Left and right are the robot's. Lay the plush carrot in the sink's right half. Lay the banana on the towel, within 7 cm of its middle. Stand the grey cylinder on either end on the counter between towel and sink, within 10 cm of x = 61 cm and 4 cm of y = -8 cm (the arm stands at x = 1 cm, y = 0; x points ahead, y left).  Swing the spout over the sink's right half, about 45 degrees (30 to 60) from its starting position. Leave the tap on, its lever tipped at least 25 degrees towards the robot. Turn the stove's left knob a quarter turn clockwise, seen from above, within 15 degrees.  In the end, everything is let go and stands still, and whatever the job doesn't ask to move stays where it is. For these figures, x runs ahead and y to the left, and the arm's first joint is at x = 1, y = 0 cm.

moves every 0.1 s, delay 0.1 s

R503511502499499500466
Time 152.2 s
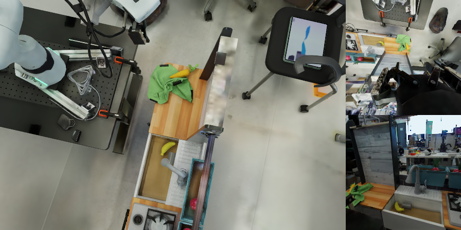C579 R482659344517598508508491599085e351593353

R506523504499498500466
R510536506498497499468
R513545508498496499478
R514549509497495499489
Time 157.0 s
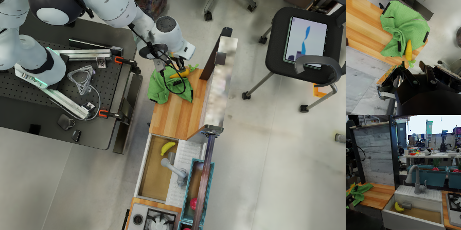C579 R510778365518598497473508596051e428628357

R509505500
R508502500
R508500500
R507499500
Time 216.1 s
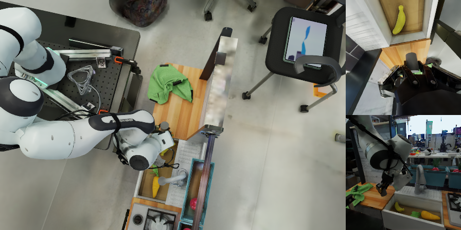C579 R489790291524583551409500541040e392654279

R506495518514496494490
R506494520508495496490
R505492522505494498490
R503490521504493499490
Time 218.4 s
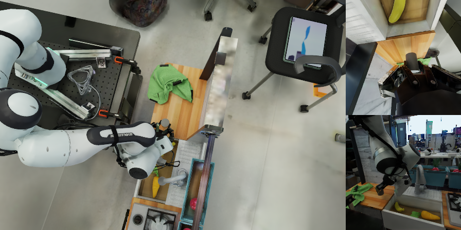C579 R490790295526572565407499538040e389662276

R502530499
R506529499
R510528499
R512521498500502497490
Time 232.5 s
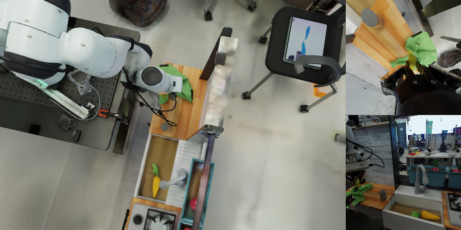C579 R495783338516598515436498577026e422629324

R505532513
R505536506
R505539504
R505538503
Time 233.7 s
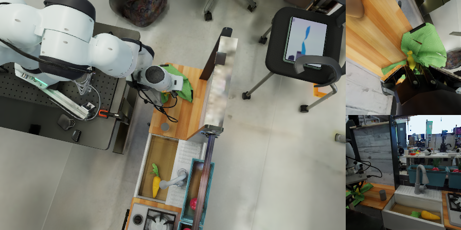C579 R497800342516598515438499578026e432643327

R499501500500499500517
R499501500500499500510
hold
hold
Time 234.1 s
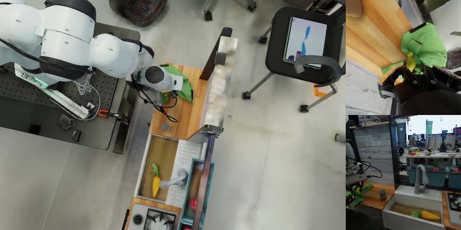C579 R496801343517598515437499578043e432643327

hold
hold
hold
hold
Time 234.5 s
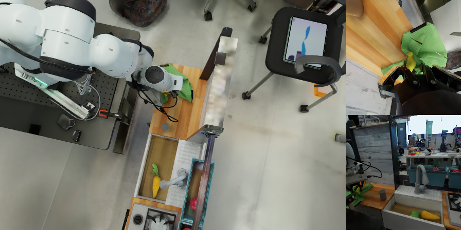C579 R497801342517598515437499578043e432642327

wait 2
R498489498
R496479497
R493459496500500500540
R488441497500500500540
R484427505501500501540
R479420511501500503530
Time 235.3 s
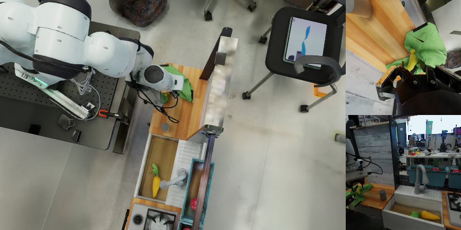C579 R498793340519597514437501578059e429637326

R476418517500500504521
R475419521500500504512
R476441517500501504500
R477463511500501504500
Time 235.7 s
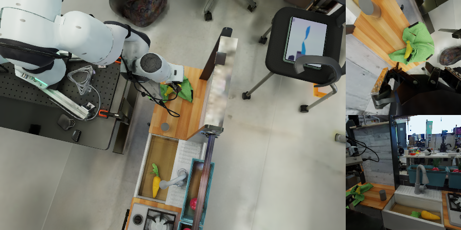C579 R498770345520597515436501577085e418621329

R479482505500502504500
R482494503501502504500
R485498503502502503500
R488497504502502503500
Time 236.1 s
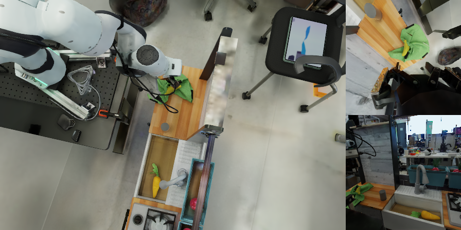C579 R495766345519597514436501577085e414616331

R491496503
R495495503
R498495501
R499496501
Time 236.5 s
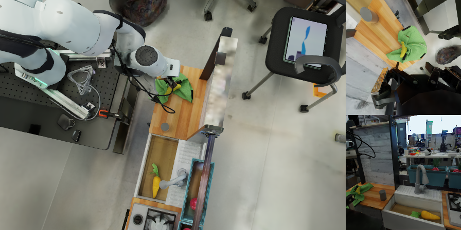C579 R493766346517597515438499578085e413615331

hold
hold
hold
R501502499
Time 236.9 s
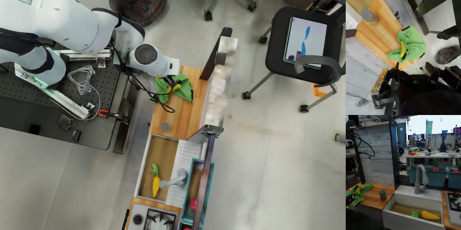C579 R492765346517597515437499578085e412614331

R501502499
R501502499
R501502500
R501502500
R501502500
R501502500
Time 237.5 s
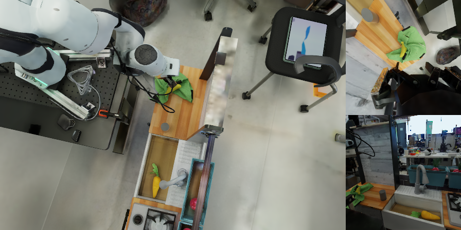C579 R492765346517598515437499578085e412614331

R498501489500502500471
R495500477499503499471
R491499464499504499472
R488498455498505498483
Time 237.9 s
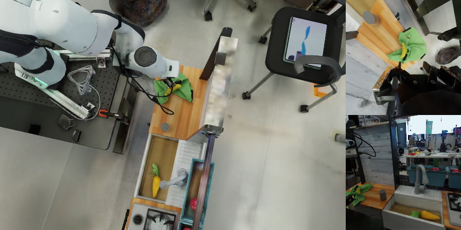C579 R491765343517598515438499579068e411614330

R487496452498506498493
R490495464498505498500
R490493465498504497500
R490492465498504497500
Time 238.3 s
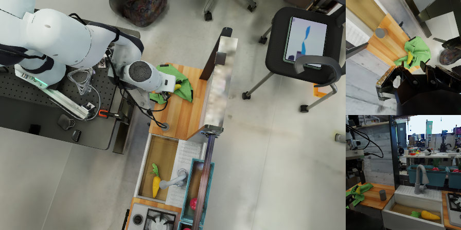C579 R488766329517598513443499582055e409614325

R489491460498505497500
R491492467498505497500
R491492465498505497500
R490492465498505497500
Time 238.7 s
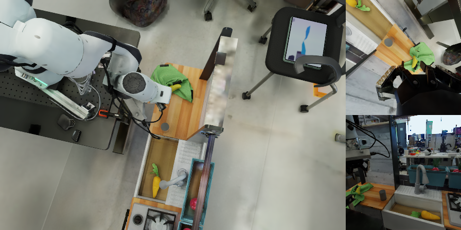C579 R484765318518598511446501584055e405613321

R489491460498505496500
R491492468498504496500
R491492466498504497500
R491492464498505497500
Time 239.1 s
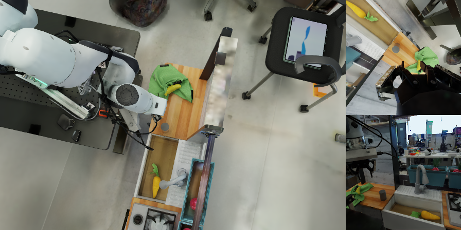C579 R481764306520598509450502587055e401613317

R491491460498506497500
R493492467498505497500
R494492465498504497500
R494492463498504497500
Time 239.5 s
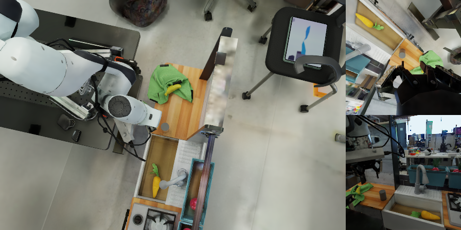C579 R477764296521597507455503589055e398613313

R494492457497505497500
R497493464498505497500
R496493463498505497500
R496494461498505498500
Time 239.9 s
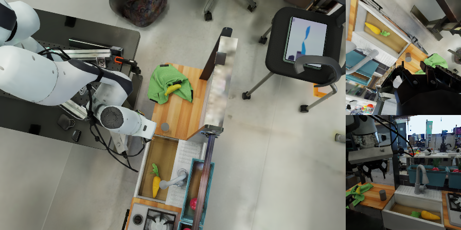C579 R473762283523597504460506591055e394613310

R495494456498505498500
R497496464499504498500
R497498462499504498500
R497499460499505498500
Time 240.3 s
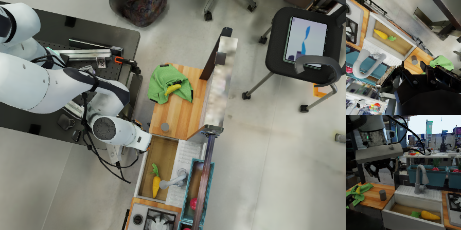C579 R470761273525597501464508593055e391613308

R498500455500505498500
R500501463500504499500
R502502460500504499500
R505503458500505499500
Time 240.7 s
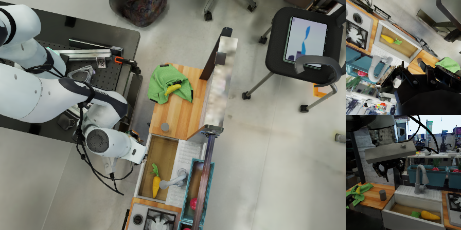C579 R468759262526596499469510594055e388614304

R506504452499505499500
R506505460499504499500
R509506458499504499500
R511507456500505499500
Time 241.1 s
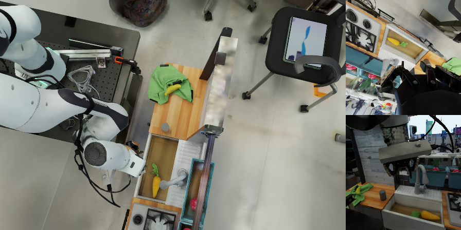C579 R468759250528596496473511596055e388616301

R513506450500505499500
R512506458500504499500
R513507456499505499500
R514508455499505499500
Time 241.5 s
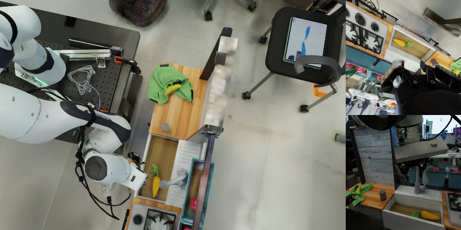C579 R470759238529596494478512597055e388621297

R515508450499506499500
R514508459499505500500
R522511464499505500500
R531514469499505500500
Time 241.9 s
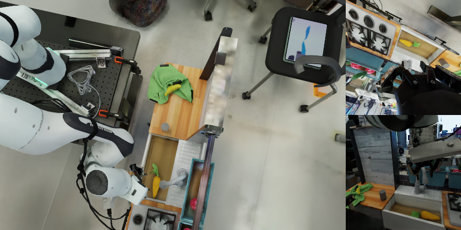C579 R472760227530595492482513597055e390625293

R538515481500504500500
R541516491500504501500
R541517499500503501500
R539517502500503501500
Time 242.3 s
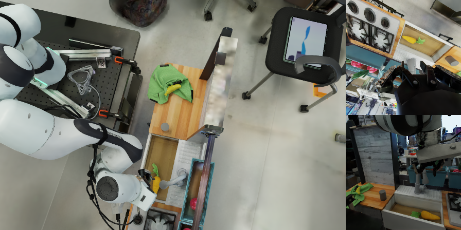C579 R481762224531595492483514598055e394631291

R531515506499503501500
R523514509499503502500
R511511512499503502500
R503508515498503502500
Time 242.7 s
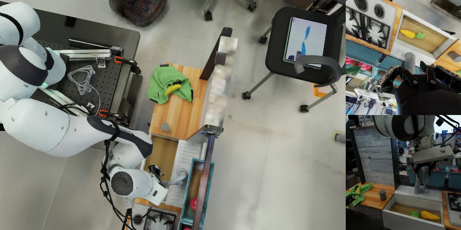C579 R489766228531595493483513598055e400635292

R497505514498503501500
R493503515498504501500
R492501511498503501500
R494498507497503501500
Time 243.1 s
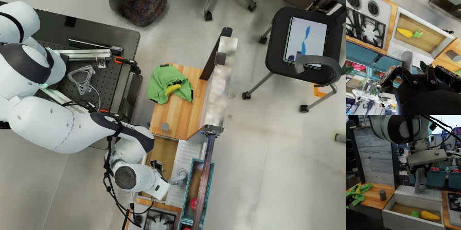C579 R490768232530595494483512598055e401635293

R485494500497503501500
R476491495497503501500
R463487490498503501529
R454484486498503501529
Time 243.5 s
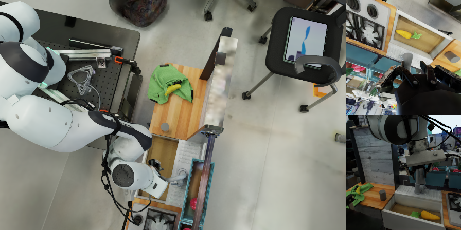C579 R487768233530595493484512598056e400633293

R452483486498501500528
R463485492498500500518
R458477495498499500509
R452469497
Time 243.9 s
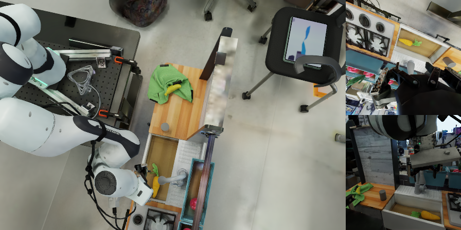C579 R473764227529595493486512598085e391628292

R462472500
R473479502
R487488506
R497494509
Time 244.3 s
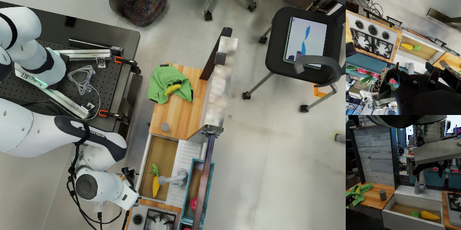C579 R464758225529595491486513598085e385623293

R500497508
R500497505
R499497502
R499497500
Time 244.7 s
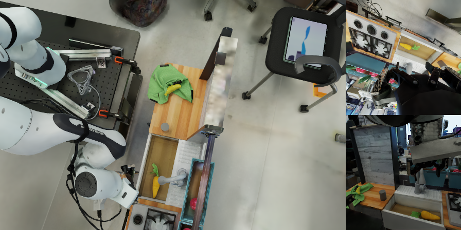C579 R464758227529595492485513598085e385622294

R499497499
R500499499
hold
hold
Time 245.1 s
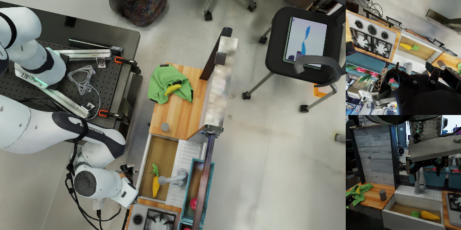C579 R464757227529595492485513598085e385621295

hold
hold
hold
hold
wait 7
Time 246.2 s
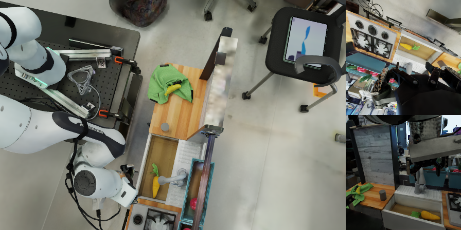C579 R463757227529595491485514598085e385621295

hold
hold
hold
hold
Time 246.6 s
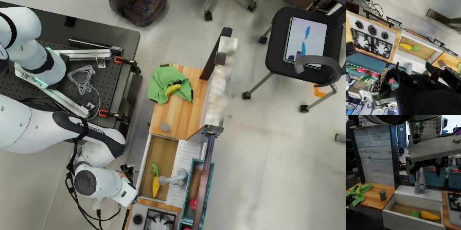C579 R463757227529595491485513598085e385621295

done
